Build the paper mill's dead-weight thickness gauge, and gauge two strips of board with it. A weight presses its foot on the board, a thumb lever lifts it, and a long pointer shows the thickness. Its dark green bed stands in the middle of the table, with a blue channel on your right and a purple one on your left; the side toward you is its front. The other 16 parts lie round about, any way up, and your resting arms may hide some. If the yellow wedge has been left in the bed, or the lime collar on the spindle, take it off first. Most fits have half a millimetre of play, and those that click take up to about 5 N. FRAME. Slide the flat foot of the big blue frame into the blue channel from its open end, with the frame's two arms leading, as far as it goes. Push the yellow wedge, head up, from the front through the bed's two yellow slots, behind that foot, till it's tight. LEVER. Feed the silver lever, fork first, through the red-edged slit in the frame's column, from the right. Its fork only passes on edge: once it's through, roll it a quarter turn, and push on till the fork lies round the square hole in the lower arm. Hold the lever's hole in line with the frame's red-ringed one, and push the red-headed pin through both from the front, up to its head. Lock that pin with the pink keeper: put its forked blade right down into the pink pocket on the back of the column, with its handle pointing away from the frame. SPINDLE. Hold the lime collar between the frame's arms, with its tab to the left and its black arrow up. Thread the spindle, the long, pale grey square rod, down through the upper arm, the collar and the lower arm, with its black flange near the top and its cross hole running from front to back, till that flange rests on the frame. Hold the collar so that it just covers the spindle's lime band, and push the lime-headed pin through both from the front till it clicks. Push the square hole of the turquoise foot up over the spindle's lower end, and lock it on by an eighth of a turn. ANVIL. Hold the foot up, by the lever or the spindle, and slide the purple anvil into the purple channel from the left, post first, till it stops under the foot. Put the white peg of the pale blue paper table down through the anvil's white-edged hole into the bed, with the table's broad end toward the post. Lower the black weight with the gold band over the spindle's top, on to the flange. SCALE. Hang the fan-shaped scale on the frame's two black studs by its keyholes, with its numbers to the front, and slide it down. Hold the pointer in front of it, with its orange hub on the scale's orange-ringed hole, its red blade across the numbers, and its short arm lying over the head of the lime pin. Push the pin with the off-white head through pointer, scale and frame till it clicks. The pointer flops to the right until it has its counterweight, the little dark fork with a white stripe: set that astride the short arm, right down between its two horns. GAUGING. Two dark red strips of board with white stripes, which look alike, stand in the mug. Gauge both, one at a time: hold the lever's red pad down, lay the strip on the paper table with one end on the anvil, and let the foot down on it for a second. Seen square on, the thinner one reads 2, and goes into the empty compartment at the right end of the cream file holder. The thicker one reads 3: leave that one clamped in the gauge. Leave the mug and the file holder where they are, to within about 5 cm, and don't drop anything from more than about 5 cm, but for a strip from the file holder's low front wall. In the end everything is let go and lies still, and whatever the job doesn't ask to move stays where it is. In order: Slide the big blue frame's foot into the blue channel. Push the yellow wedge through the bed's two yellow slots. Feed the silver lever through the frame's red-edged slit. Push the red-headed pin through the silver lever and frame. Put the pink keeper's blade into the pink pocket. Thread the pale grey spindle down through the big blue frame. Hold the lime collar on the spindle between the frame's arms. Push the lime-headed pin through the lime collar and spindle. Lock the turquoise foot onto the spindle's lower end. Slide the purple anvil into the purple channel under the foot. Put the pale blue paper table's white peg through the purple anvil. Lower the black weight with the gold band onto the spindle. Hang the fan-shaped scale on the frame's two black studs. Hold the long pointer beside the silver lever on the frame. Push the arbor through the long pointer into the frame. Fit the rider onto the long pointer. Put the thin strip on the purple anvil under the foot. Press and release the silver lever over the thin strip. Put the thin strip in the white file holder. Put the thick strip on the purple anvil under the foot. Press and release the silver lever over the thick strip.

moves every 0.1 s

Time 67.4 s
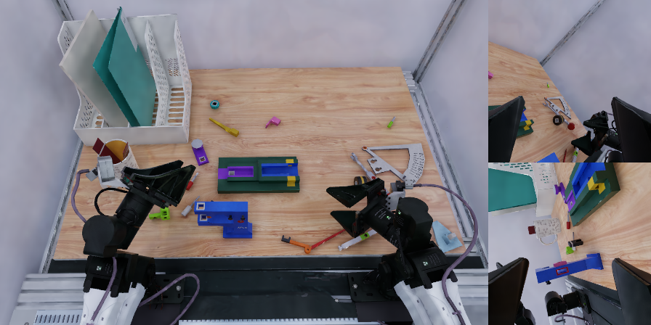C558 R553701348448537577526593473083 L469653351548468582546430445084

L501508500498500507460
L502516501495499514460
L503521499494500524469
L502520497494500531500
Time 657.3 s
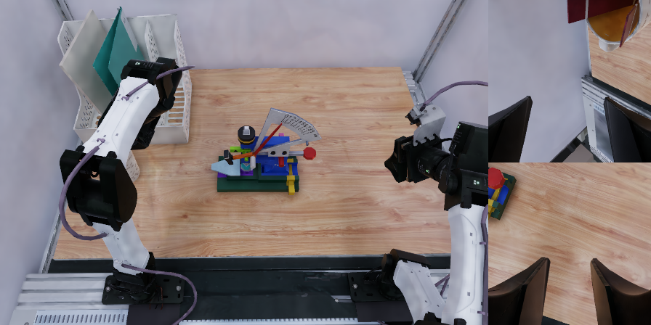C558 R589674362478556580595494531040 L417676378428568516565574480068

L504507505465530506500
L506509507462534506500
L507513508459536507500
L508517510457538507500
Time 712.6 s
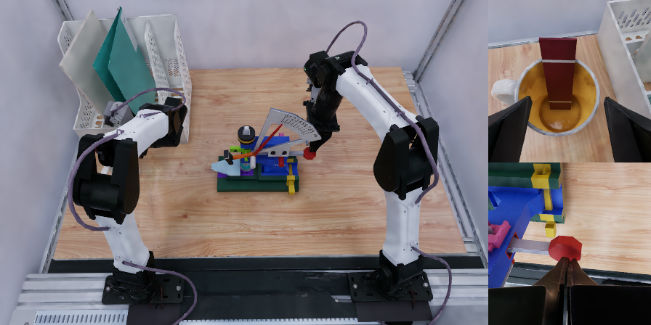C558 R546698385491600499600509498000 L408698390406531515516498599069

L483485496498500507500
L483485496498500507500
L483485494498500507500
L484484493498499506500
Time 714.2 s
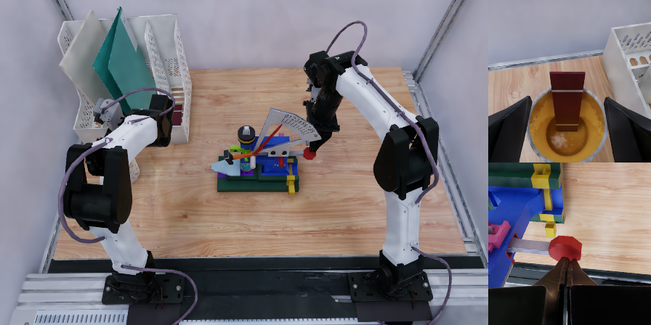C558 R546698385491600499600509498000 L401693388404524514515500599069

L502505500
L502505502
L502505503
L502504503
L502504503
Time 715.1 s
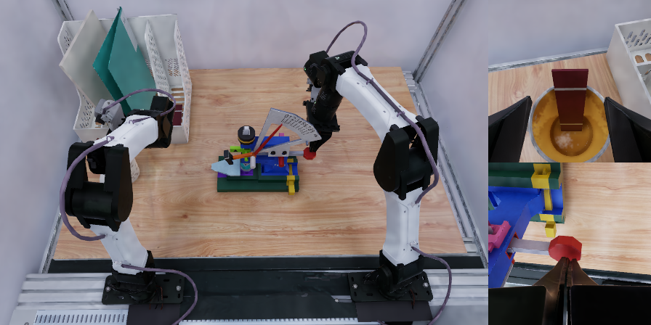C558 R546698385491600499600509498000 L401695388404524514515503599069

L501499502
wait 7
L499500503
L497500504501501499500
L496501504
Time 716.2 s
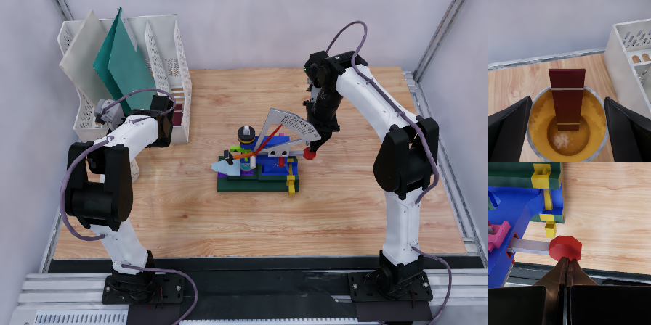C558 R546698385491600499600509498000 L401695389404525515515501599069

L493501503
L491502500
L489503497
L489503495
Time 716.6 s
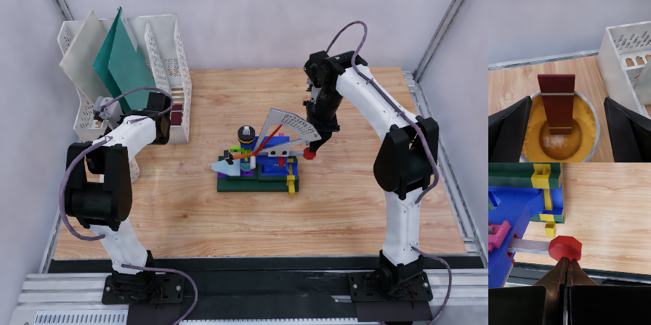C558 R546698385491600499600509498000 L400695391404525515516500599069

L489503494498500500500
L488502494
L488501495
L488501495
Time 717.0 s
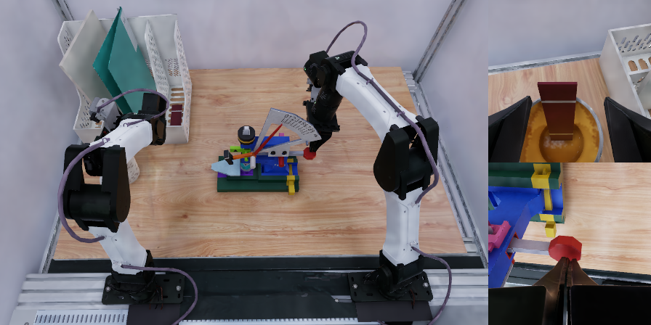C558 R546698385491600499600509498000 L397696391404525515515500599069

L489502496
L490502495
L490502494
L491502493
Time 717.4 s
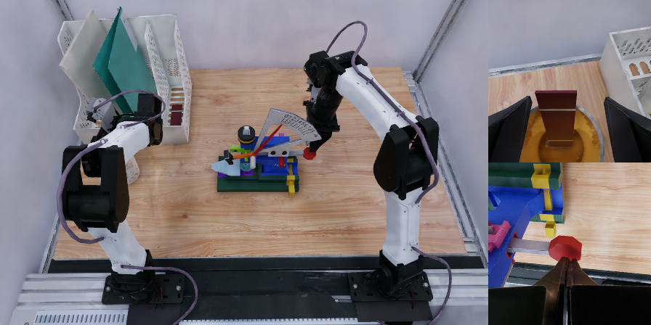C558 R546698385491600499600509498000 L395696392404525515516500599069

L492501493
L493501493
L493501493
L494501492
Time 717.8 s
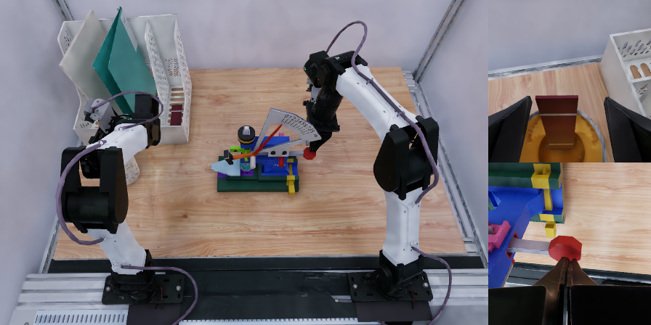C558 R546698385491600499600509498000 L394697392404525515516500599069

L495501492
L496500493
L496501492
L496501492
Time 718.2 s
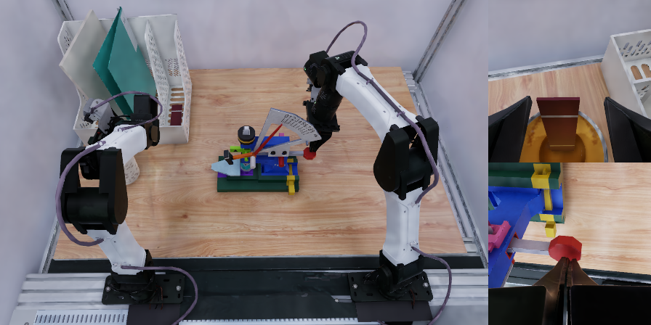C558 R546698385491600499600509498000 L393697391404525515516500599069

L497501493
L498500497
hold
hold
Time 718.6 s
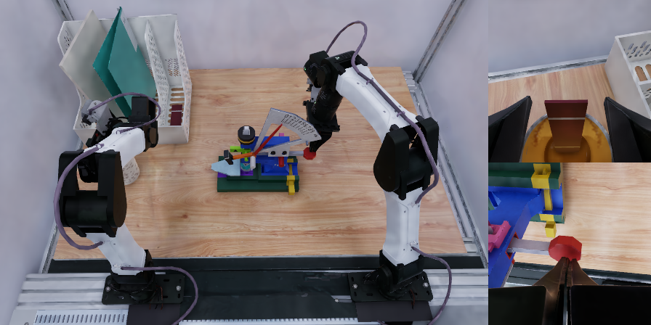C558 R546698385491600499600509498000 L393697390404525515516501599069

hold
hold
hold
L500501499499499500460
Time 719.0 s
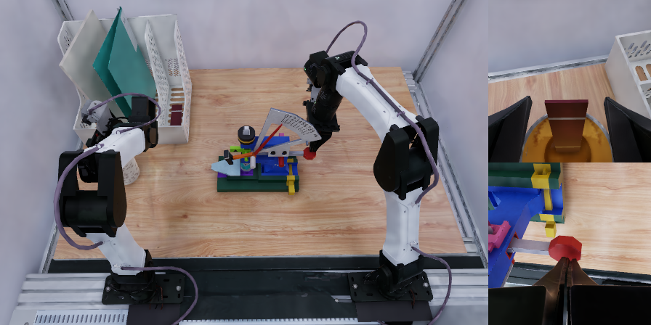C558 R546698385491600499600509498000 L393697390404525515516501599064

L500500499499499500460
L500500499499499500460
L500500500500499500466
L500500501500500500466
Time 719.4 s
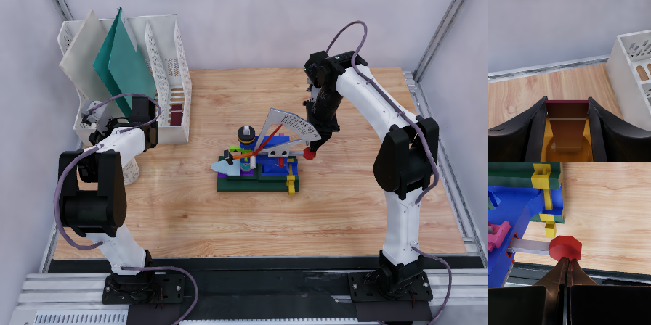C558 R546698385491600499600509498000 L393697390404525515516501599035

L500500501500500500466
hold
hold
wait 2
L500493498498500500490
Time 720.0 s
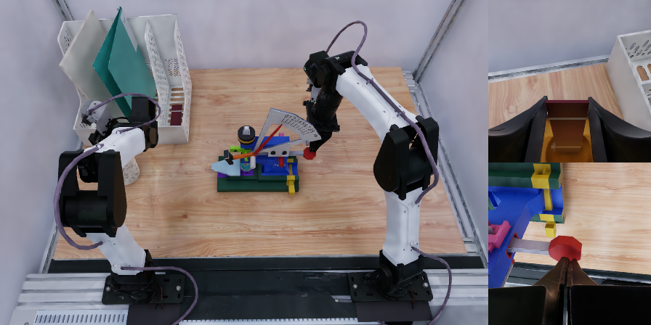C558 R546698385491600499600509498000 L393697389404526515516502599035

L500486494496500500490
L500472493496500500490
L500459493497500500490
L500463495
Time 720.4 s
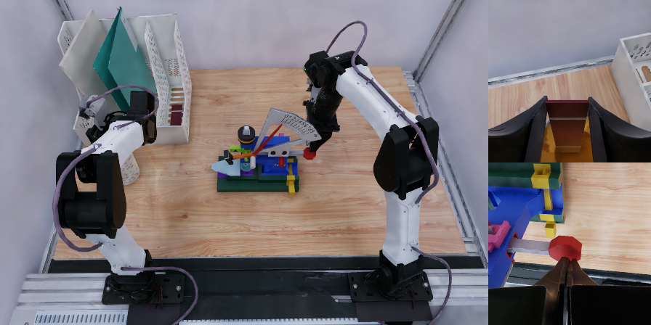C558 R546698385491600499600509498000 L393691389404526513516507599035

L499458495
L499459494
L500466495
L500459497
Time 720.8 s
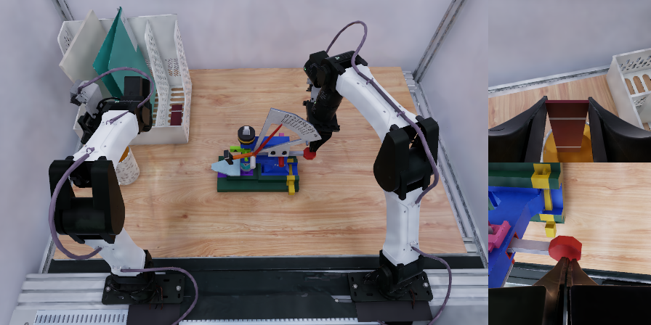C558 R546698385491600499600509498000 L393680389404526513516507599036

L500456496501500500490
L500464497
L501467497503500500490
L501472496502500499490
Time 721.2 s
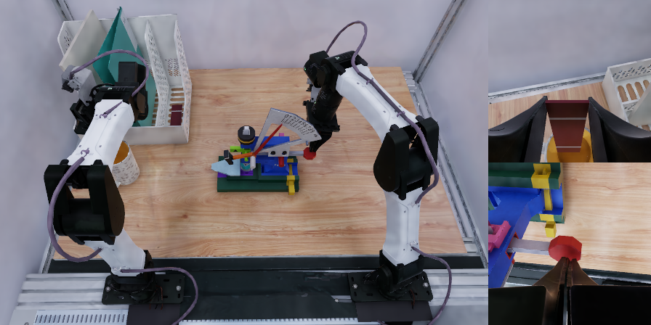C558 R546698385491600499600509498000 L393671389404526513515506599036

L503476498503501498490
L505478500505502497490
L507487499503502496490
L509491499502503495490
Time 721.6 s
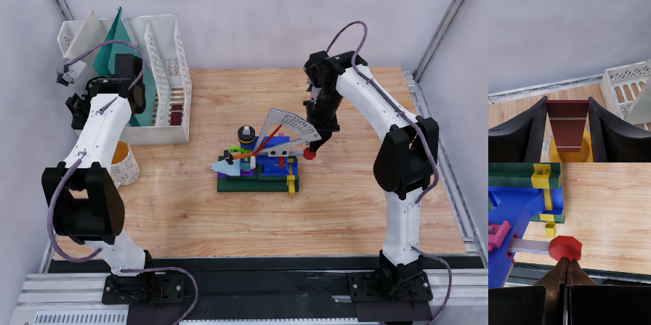C558 R546698385491600499600509498000 L393666389405528514516505599036

L511491500503503495490
L512494500503504494490
L513497500502504493490
L514498501503504493490
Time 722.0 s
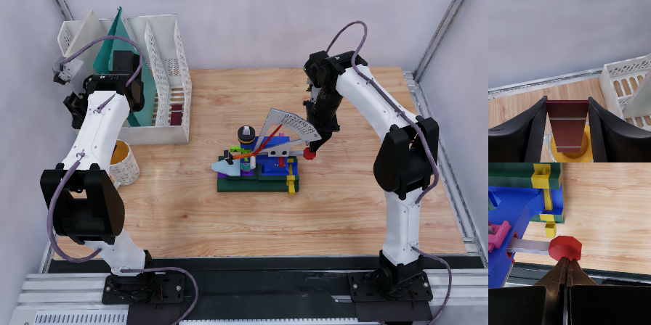C558 R546698385491600499600509498000 L395665388407533515517504598036

L516497501503504492490
L516499501503504492490
R499500501 L519502500502504489490
R499500501501500500500 L522506499502505487490
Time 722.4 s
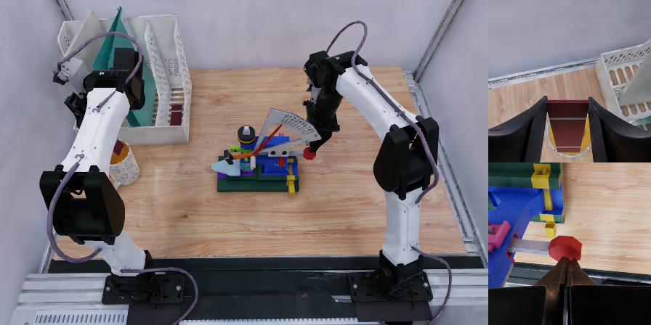C558 R546698385491600499600509498000 L398665388410540517520501598036

R500503502 L530511499501505482490
R500506502502501500500 L537516498500506477490
R501509501 L543519498500505473490
R502513501501500499500 L547525499499505471490
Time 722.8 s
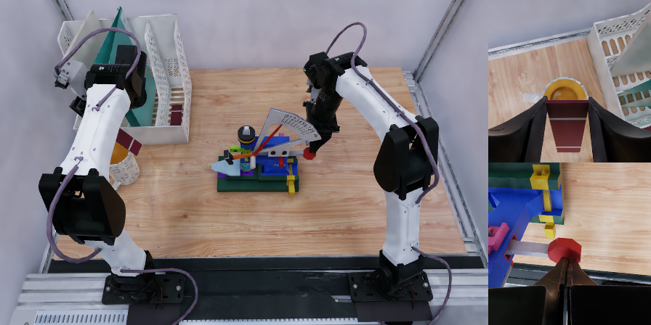C558 R547699384491600499600509498000 L406668388420556522523495597036

R502513502 L548531499498503469490
R502512504 L549534500497502469490
R502514505502500498500 L549536501497501469490
R503515505 L550536502497500469490
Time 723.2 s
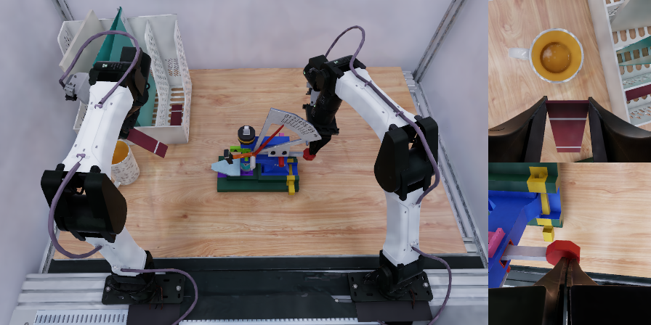C558 R547701384492600499600508498000 L418677387438576521522490597036

R504517504 L550538502496498468490
R504520503500501497500 L549541501494496468490
R504519503500501497500 L548546500492495470490
R504519503499500497500 L546549499491494471490
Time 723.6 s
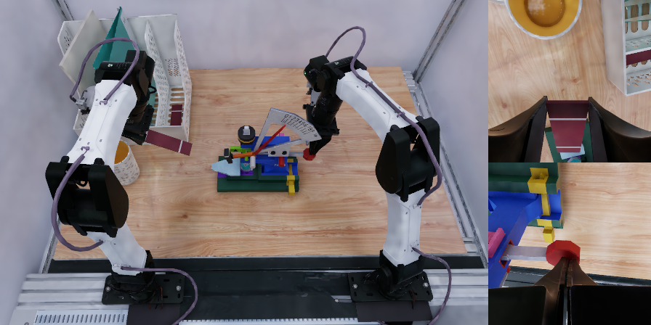C558 R547701384491600500600509498000 L430687388460590517515488598036

R504519503499500497500 L538540498493496477490
R504519503499500497500 L535539500494495478490
R504519503499501497500 L535539503495494479490
R504519503499501497500 L531536504495495482490
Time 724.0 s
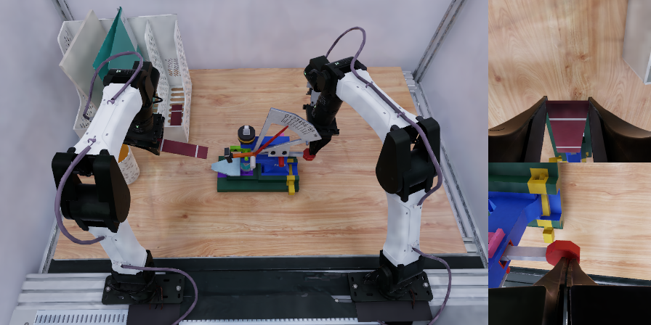C558 R547701384491600501600509498000 L439697386478597508507494600036

R504518503499500497500 L528542503494495483490
R504517503499500497500 L525542503495495485490
R504517503499500496500 L521536502496496487490
R504517503499500496500 L518533502497496491490
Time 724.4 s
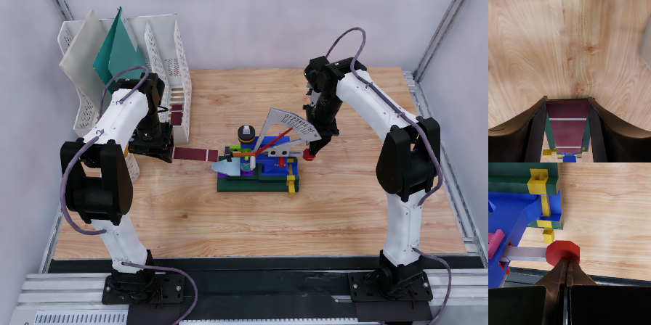C558 R547701384491600501600509498000 L445708387489599502502498600036

R504517503499500496500 L516529502498497493490
R504517503499500496500 L514525501499498495490
R504517503499500497500 L515523499499499496490
R504517503499501497500 L516520499499500497490
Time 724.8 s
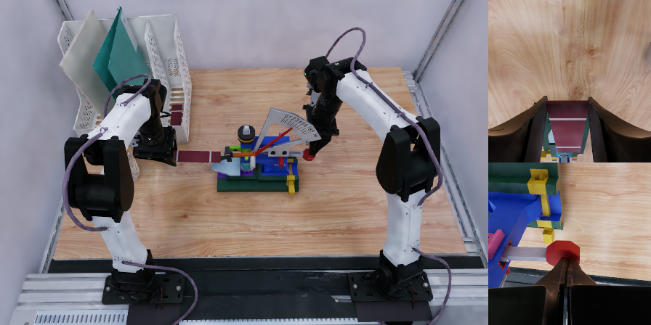C558 R547701384491600501600509498000 L446713387492600501499499600036

R504517503499501497500 L517518498
R504517503499500496500 L517517498
R504517503498500496500 L515515497
R504517503498500496500 L513514496498502498490
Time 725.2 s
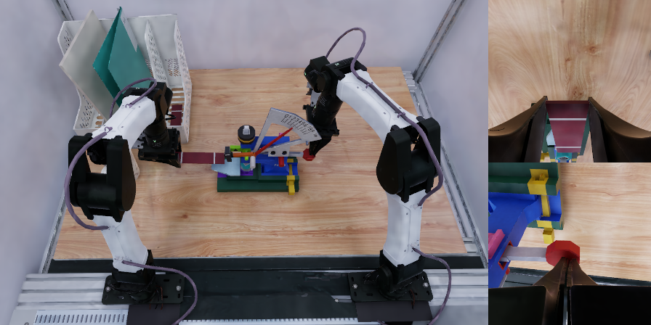C558 R547701384491600501600509498000 L449715387492600501499499600036

R504517503498500496500 L513514495497502499490
R504517503498500496500 L514516493497503499490
R504517503498500496500 L512515493497502499490
R504517503498500496500 L509513494497502499490
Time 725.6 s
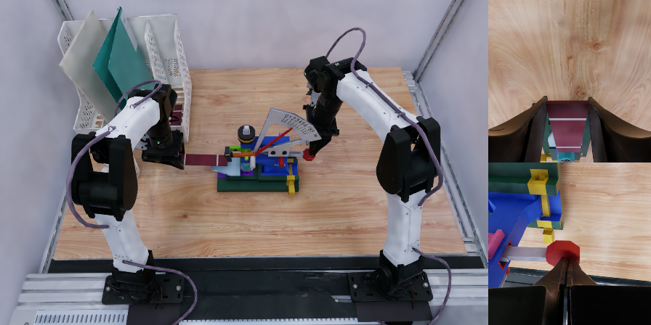C558 R547701384491600501600509498000 L451716387492600500500500600036

R504517503498500496500 L507510495
R504517503498501496500 L506510496
R504517503498501496500 L506509496
R504517503498500496500 L506508496
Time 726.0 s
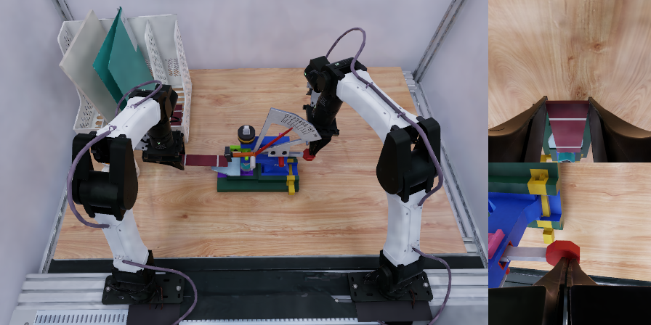C558 R547701384491600501600509498000 L451717386492600499500501600036

R504517503498500496500 L506508496
R504517503498500496500 L505506497
R504517503498500496500 L503503499
R504517503498500496500
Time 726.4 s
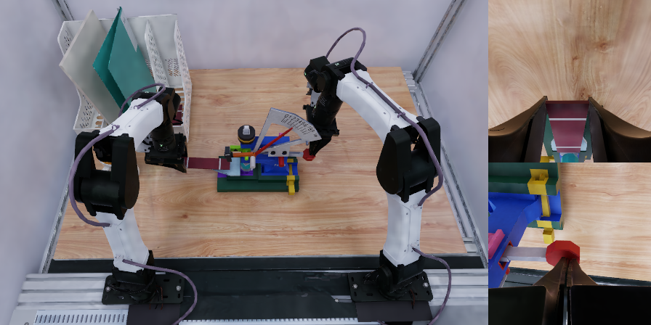C558 R547701384491600501600509498000 L453719386493600498501502600036

R504517503498500496500
R504517503498500496500
R504517503498500496500
R503513501498501497500
R503509500497501497500
R502505499497500498500
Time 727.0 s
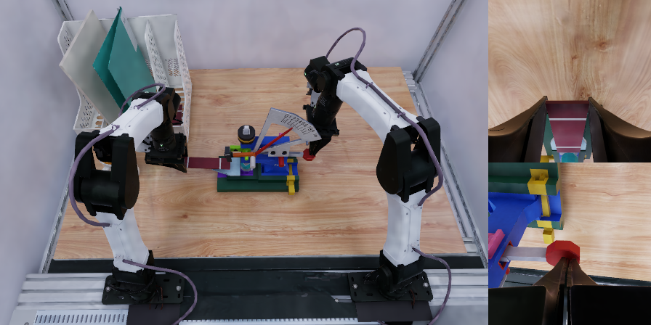C558 R547701384491600501600509498000 L453719386493600498501502600036

R502501499497500498500
R501498498497500499500
R501497497496500499500
R500495497496500500500
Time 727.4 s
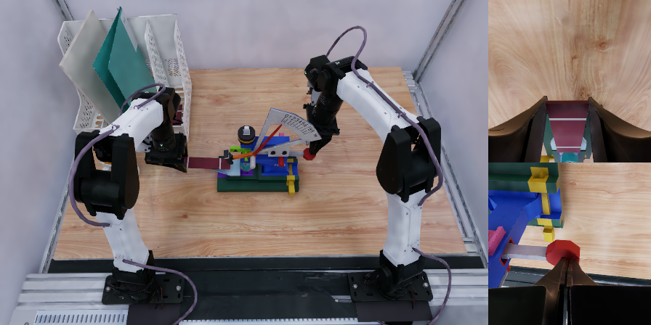C558 R547700384491600501600509498000 L453719386493600498501502600036

R500495497495500500500
R500497497494500500500
R499499497494500500500
R499500497494500500500
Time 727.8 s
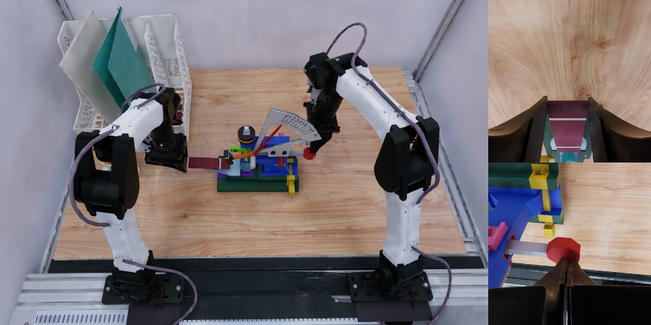C558 R547699384492600499600508498000 L453719386493600498501502600036

R499500496495500500500
R499500497495500501500
R498500498496500501500
R498503500497500501500
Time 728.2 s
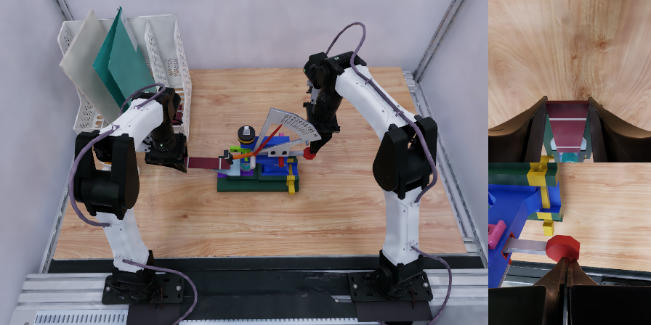C558 R547698384492600497600508498000 L453719386493600498501502600036

R497506501
R499509502
R499510503500500500500
R500512504
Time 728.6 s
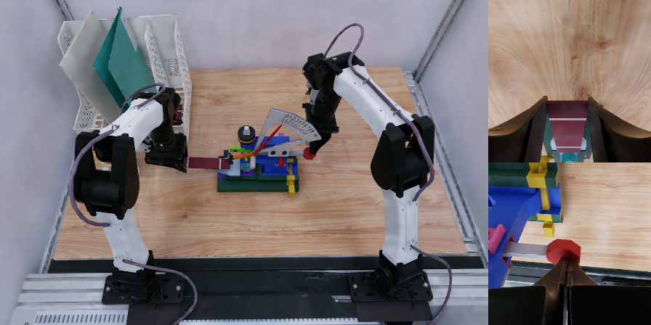C558 R547699384492600496600508498000 L453719386493600498501502600036

R500514505
R501514504
R501515504500500499500
R502516504
